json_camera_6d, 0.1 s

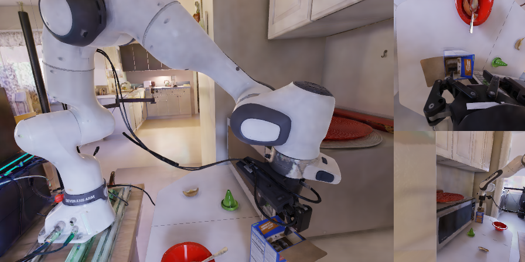R 200 226 505, -1 88 47, -40 -44 81, 88. Camera 524, -3 -96 -28
{"arm": {"position": [0.200, 0.226, 0.505], "rotation": [-0.916, 0.176, -0.359, -0.400, -0.436, 0.806], "gripper": 0.088}}

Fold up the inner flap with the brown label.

{"arm": {"position": [0.199, 0.235, 0.514], "rotation": [-0.917, 0.175, -0.359, -0.399, -0.436, 0.807], "gripper": 0.088}}
